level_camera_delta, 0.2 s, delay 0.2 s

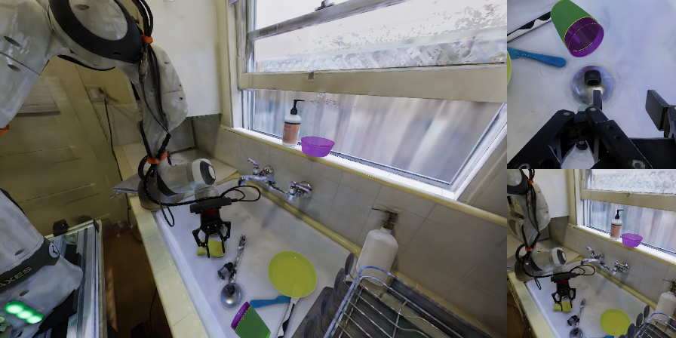R -124 529 371, 25 71 -66, -94 2 -34, 48. Camera 499, 1 46 89, 100 -1 0

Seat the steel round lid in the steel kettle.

R524542486494491501499
